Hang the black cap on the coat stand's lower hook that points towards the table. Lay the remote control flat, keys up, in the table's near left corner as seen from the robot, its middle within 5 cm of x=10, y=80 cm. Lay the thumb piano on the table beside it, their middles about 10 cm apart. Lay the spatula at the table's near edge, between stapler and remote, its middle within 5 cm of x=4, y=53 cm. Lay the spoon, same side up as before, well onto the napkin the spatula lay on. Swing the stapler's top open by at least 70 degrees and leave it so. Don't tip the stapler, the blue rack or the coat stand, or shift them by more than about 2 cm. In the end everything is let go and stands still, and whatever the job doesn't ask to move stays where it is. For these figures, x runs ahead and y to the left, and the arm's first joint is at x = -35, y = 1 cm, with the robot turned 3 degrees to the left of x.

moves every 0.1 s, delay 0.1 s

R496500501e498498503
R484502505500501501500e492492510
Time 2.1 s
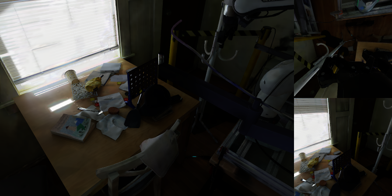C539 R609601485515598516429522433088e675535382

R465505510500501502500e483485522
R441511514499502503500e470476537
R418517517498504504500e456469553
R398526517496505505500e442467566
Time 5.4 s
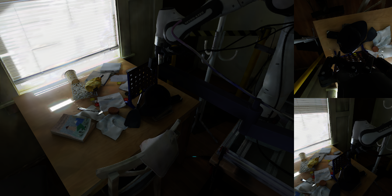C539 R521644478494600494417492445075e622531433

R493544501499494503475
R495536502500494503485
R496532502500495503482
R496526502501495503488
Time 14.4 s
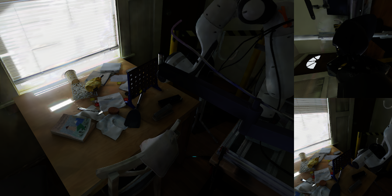C539 R579648519565518574486598488013e604542440

R502499499
R502499499
R502499500
R502498500
R501498500
R501498500
R501498500499500500530
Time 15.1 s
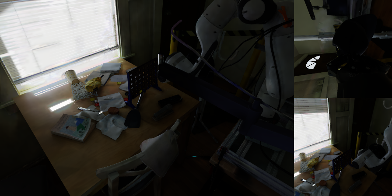C539 R579648519565519573486598488013e605542440

R501499500499500500530
R501500500499499500529
R501501499499499499519
R491499488497498500511
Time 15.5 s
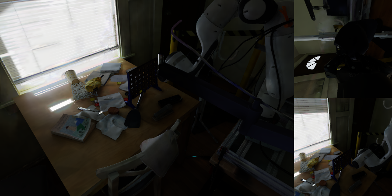C539 R579647519566519573485598488042e605541440

R481497477494496500500
R481496478494496500500
R482496480490493500500
R486497484486490501500
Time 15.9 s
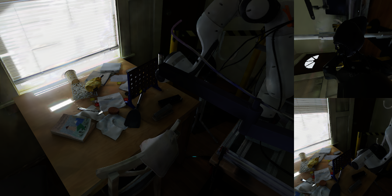C539 R574646513563523574485597483044e607540438

R489500487481487502509
R492501488478485502509
R494500489477484503511
R496500490476483503505
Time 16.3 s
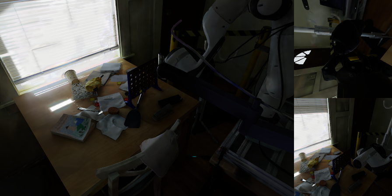C539 R570647509553538576487592463055e614535433

R497501490476483503508
R497501489476483503505
R496503488476483503508
R495504488476482503505
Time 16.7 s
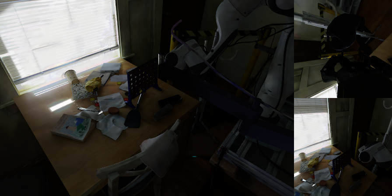C539 R569648507540557572491580441065e625529428

R494507487476482503508
R494509487476482503505
R492512486476482503508
R491514485476482503500
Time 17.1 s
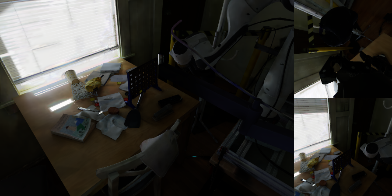C539 R566650503527574561500564423074e632526424

R489517484477483503500
R488519483477483504500
R486524481477482504500
R484527480477482504500
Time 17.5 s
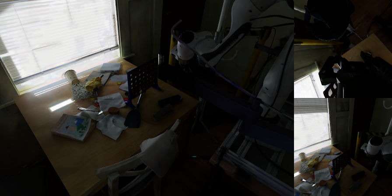C539 R563655497516588545512544411078e635526423

R483532478477482504500
R480537477477482504500
R479540478478483503500
R480540481481485503500
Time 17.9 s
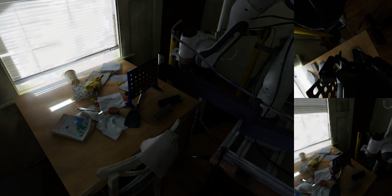C539 R559662488507597525525523406078e633526426

R482536485484487503500
R484527492489491502500
R485522495491492502500
R484518496492493502500
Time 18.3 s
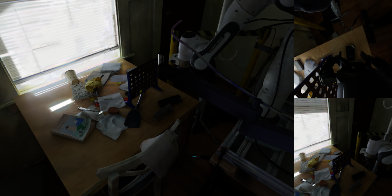C539 R557670483503599512534510406078e629528430

R484517496493493502500
R485516498494494502500
R487516499494495502500
R487516500495495501500
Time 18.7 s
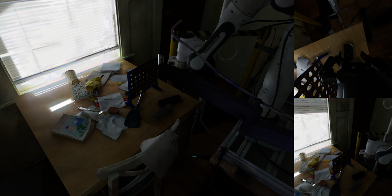C539 R555673480502600506538504408078e627529432

R488515500495496501500
R488515500495496501500
R489513501496496501500
R490511503497497501500
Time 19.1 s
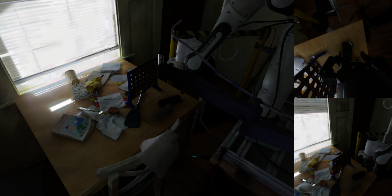C539 R554675479501600501541501409078e625530433

R492509504
R492507504
R493506504
R493506504
